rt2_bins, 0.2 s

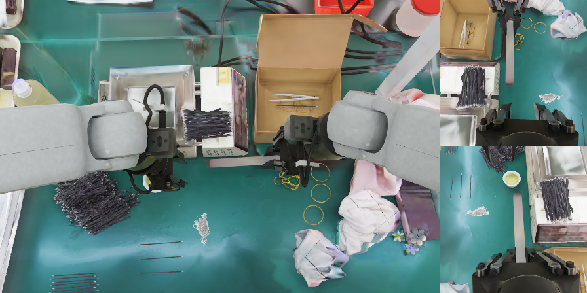R 401 -121 157, 2 38 -92, 100 -1 2, 17. L 372 39 196, 1 -32 -95, -100 -1 0, 40. Camera 171 -24 1212, 24 -1 -97, -3 -100 0

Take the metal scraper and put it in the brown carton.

0 144 112 134 125 125 128 244 128 149 132 128 128 128 140
